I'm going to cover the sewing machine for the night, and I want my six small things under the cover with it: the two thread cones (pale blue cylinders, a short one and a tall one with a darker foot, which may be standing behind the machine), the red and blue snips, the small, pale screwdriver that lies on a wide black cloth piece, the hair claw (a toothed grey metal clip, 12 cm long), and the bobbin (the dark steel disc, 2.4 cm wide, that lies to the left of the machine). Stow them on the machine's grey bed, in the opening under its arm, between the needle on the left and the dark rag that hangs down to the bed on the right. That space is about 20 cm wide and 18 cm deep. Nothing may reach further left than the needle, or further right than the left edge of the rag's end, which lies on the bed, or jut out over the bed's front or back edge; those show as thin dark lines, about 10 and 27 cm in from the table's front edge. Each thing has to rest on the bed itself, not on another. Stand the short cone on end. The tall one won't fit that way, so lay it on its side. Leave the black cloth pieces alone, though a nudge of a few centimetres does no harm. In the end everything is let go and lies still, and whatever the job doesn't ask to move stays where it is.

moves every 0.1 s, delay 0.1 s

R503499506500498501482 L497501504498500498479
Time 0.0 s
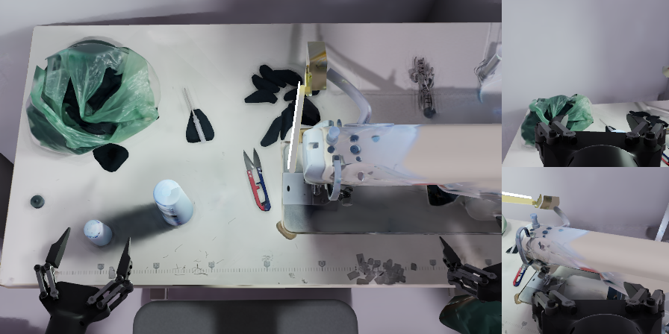C571 R579717298479558579596498527090e597651150 L447715297516526595599497484090e420666144

R506498513499496502482 L493501507496500496479
R513495525499494502470 L488499514495500493464e478510513
R515492533499492503480 L484500518493500491475e475514517
R515492531499493503487e542500536 L485500517494500493485
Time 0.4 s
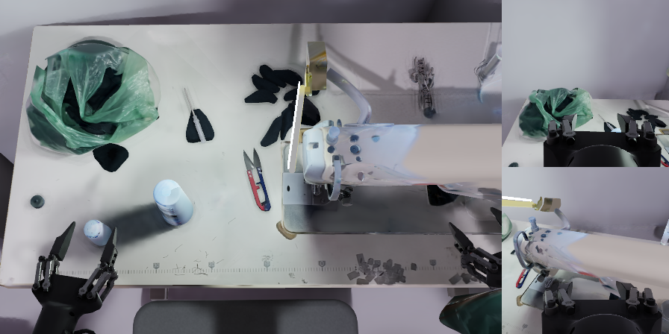C571 R582716305470558575594504535059e605653158 L443716301519533593598485485052e416669147

R515492531499493503486e542493539 L485499517495500493476
R514494532498491503488 L484501518493500492479
R516494534498491502492 L482501519493499492485
R513494536498493501500 L486502520494499493493
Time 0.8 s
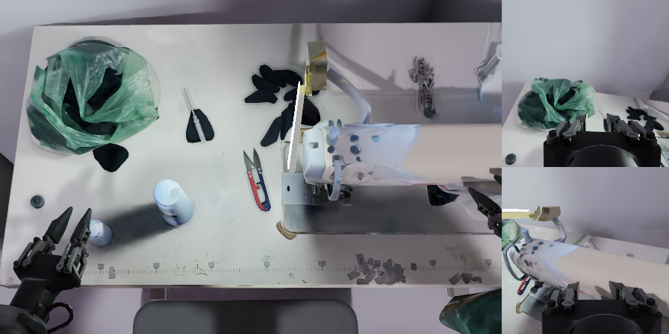C571 R587714316460558571590509543047e618652172 L438717307523538590595473487030e411675153

R510495538498495501500 L490505521493499493500
R506496536497496501500e528483547 L492505521494499494500
R503498536496497500500e526478548 L501509523495499497500e478516530
R500500537496498499500 L510515525495498499500e475516534
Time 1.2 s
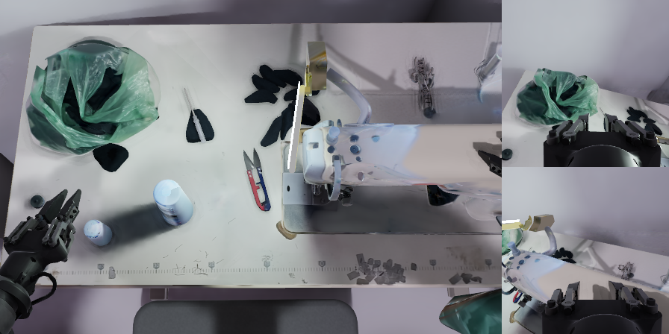C571 R590712331455560566587514548046e630648192 L434720316525545586593463493025e407685164

R498500536496498498500 L518516524495500499500
R498501534496499498500 L521516524496500499500
R499501534495500498500 L521516525497499500500e490519537
R499503533495500498500 L523517525496498500500e487516540
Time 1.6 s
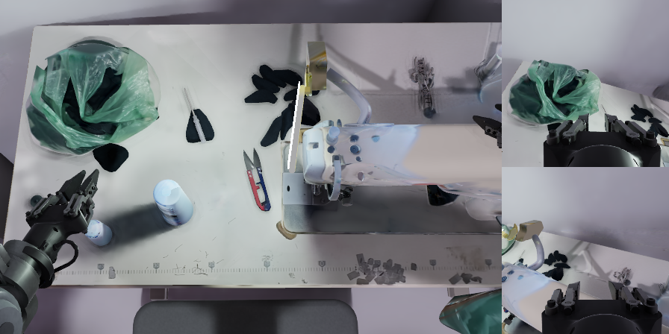C571 R590713345455565562587516547046e635640209 L441726326523550583592462497025e401693177

R499501522497499498500 L515511516
R498507517496501497500 L516511516498500500500
R499513518494504497500 L518516520496499501500e496513535
R497516521493503496500 L523518525496499501500e495514543
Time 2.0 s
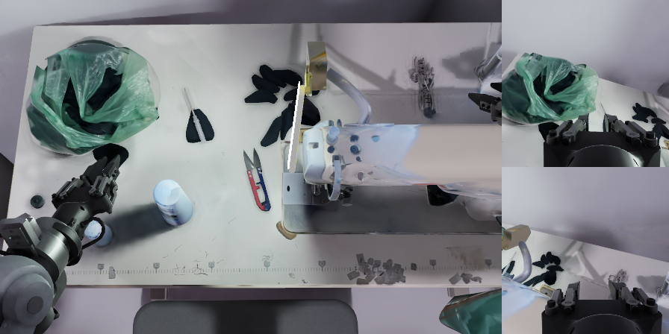C571 R589715354459569559589516543046e637633223 L447732333521554581593462501025e399698189

R497512513495501497500 L515510517
R497515511494503496500 L515512516498499500500
R499520513493506495500 L517515521496498500500e502510535
R496522515492505494500 L522518525496499501500e501510544
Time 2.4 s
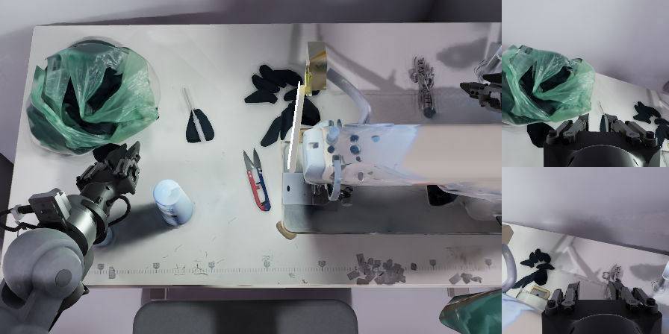C571 R589720360466576556592515536046e636626235 L454738341520558579593462504025e400703201

R496515509494502496500 L513510518
R496516510494503496500 L515513516497499500500
R499521515492506495500 L518517520495498500500e509508534
R495523517492505495500 L523518522495498500500e508506541
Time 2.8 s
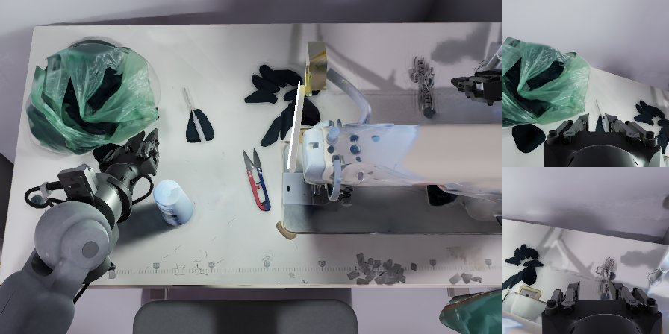C571 R588726363473582551595513529046e632622247 L459742348518561577593464507025e402706212

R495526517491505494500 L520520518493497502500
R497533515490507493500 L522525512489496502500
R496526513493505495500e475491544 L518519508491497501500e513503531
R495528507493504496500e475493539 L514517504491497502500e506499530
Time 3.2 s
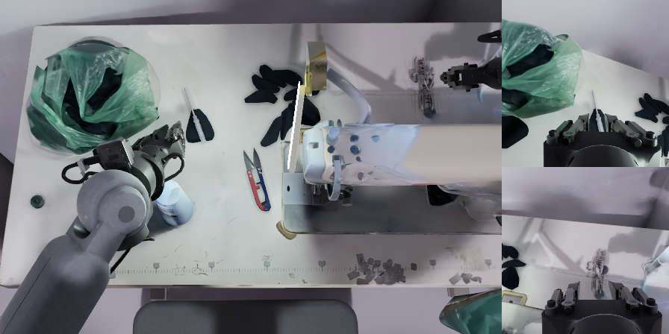C571 R587737370484589543598509518046e624619264 L468751354514570570593466515025e410710226

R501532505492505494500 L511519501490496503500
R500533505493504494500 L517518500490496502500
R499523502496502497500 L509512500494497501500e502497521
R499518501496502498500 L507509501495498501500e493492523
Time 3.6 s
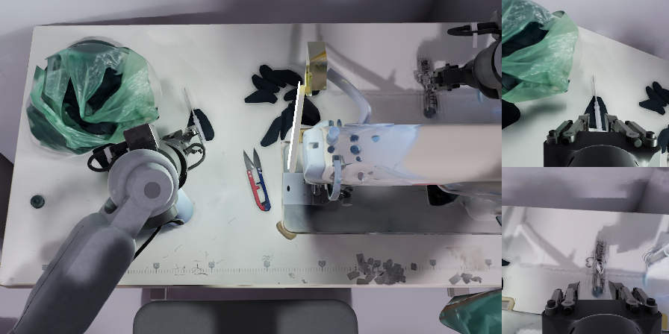C571 R587749371493594535599504511046e615619278 L474758354509579560592471525025e415710236

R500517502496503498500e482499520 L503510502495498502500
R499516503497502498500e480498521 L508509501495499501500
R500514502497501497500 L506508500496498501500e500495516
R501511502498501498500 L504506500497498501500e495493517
